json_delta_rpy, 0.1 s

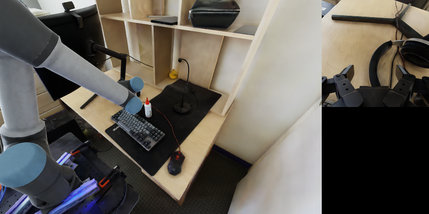R 517 201 85, 3 76 -65, 97 14 22, 76. Camera 101 -463 630, 61 44 -66, 59 -81 0

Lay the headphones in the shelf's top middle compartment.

{"arm": {"position": {"x": 0.1, "y": 2.1, "z": -5.6}, "rotation": {"roll": -0.2, "pitch": -0.2, "yaw": -0.1}, "grip": 0.76}}
